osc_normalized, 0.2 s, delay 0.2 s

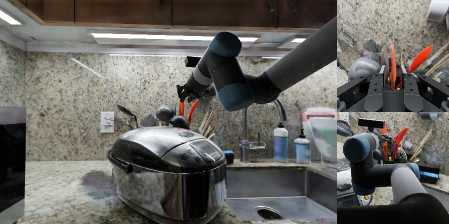R 796 -311 313, 68 -62 -40, -68 -74 0, 25. Camera 516 296 253, 52 -86 1, -86 -52 0

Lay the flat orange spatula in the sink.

[0.023, -0.022, -0.014, 0.000, 0.000, 0.000, 0.40]
